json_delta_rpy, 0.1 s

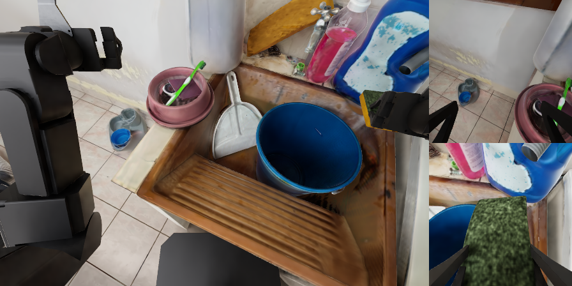R 471 -344 425, 68 -17 -72, -25 -97 -1, 65. L 583 272 500, 88 0 -48, 0 -100 -1, 100. Base. Camera 216 24 742, 49 0 -87, 0 -100 0

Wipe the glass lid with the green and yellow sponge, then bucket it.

{"right": {"position": {"x": 0.6, "y": -5.0, "z": 2.8}, "rotation": {"roll": 0.4, "pitch": -1.4, "yaw": -0.8}, "grip": 0.38}, "left": {"grip": 0.99}}
